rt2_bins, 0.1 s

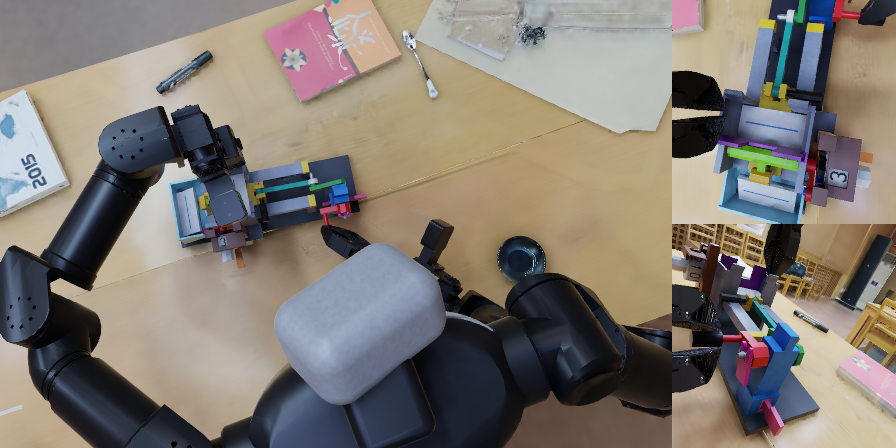R 290 -36 80, 79 47 -40, -7 -58 -81, 15. L 455 90 134, 5 -8 -100, 0 100 -8, 3. Camera 96 24 1403, 15 -6 -99, -35 -94 0

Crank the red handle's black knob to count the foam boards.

0 128 127 126 128 128 128 255 128 128 128 128 128 128 248
